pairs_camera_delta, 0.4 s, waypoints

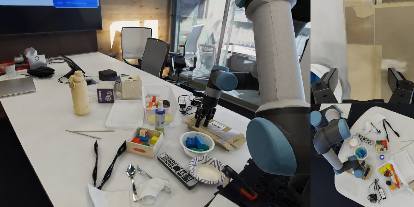R 236 108 1022, -25 94 25, 73 1 68, 65. Camera 618, 3 -89 -45

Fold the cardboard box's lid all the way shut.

position x=+2 y=+0 z=+2 rotation rx=-2.9 ry=-1.7 rz=+3.5 grip=+1
